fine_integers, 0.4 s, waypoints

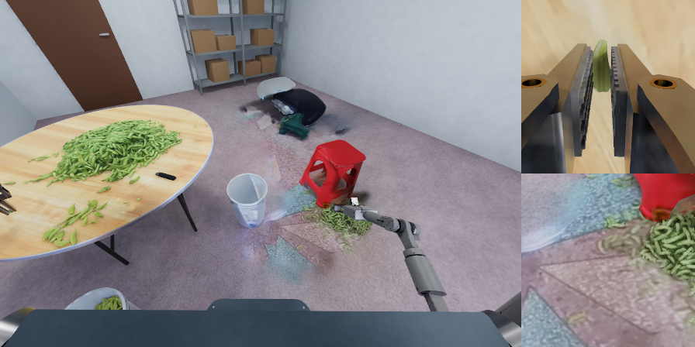R 596 -425 624, 72 2 -69, 1 -100 -2, 81. L 418 893 833, -1 0 -100, 81 -59 -1, 9. Base. Camera 60 1 1371, 72 0 -70, 0 -100 1
59552,-42491,62405,-28692,-78,-12245,8060,41793,89314,83349,-27982,-14220,108,891,0,0,0

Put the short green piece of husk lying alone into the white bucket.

59525,-42530,62421,-28689,-66,-12262,8060,39765,87283,85239,-28240,-14001,250,881,3,2,-19
